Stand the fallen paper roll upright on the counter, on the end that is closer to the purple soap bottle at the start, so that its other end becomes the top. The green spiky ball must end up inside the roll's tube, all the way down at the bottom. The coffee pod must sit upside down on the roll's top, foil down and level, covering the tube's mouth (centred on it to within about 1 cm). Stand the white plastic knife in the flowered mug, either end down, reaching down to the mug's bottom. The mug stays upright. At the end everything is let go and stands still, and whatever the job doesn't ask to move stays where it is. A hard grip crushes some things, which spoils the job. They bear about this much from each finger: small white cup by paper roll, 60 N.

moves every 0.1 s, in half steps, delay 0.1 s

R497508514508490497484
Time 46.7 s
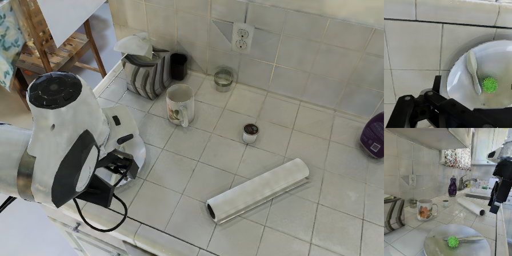C550 R452659348498597523404491527087e437553224

R493516528517480491484
R488534547530466485460
R482552561536454481471
R485566551532458483465
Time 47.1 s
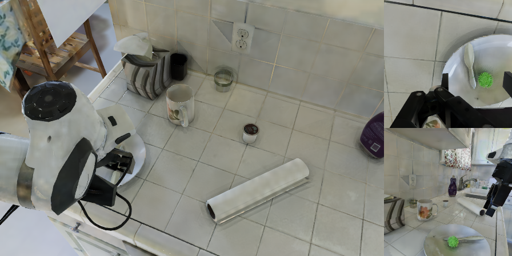C550 R450662354500594534401495513063e438553227

R490572539523468486472
R500552524515480491482
R505528516508490497492
R507506511506494499500
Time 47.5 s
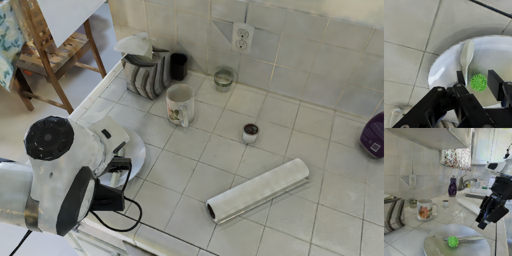C550 R448672358500591542400500500035e440553234

R505494509
R503490506
R503492506
R504494504
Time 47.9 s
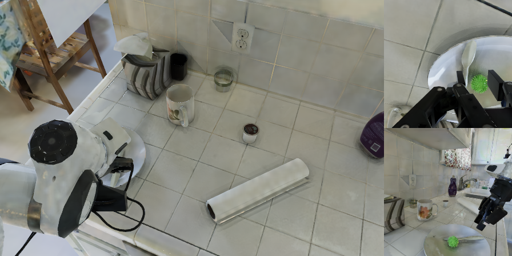C550 R448672359500590543400500499035e440553236

R502496502
hold
hold
hold
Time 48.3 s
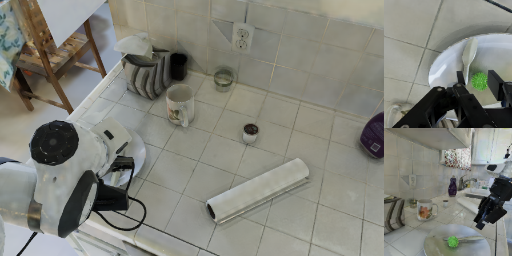C550 R449671359499590544400500499035e441553236

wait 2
R502518504
R501536508
R501554512
R501566514
R501566514
